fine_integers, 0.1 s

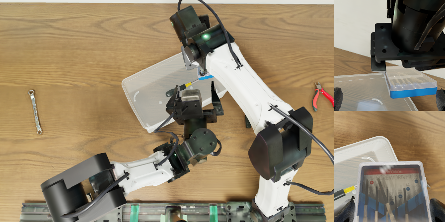R 440 -91 190, 46 -24 -85, 10 -94 32, 69. L 319 -50 225, 100 -3 -4, -2 -95 31, 90. Camera 30 25 903, 31 0 -95, 1 -100 0
43994,-9131,19036,27635,2517,6611,6902,31859,-5019,22489,20904,2950,19978,8991

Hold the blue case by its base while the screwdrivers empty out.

44454,-7441,20318,27348,1358,7115,5824,31880,-4992,22514,20909,2956,19988,8996
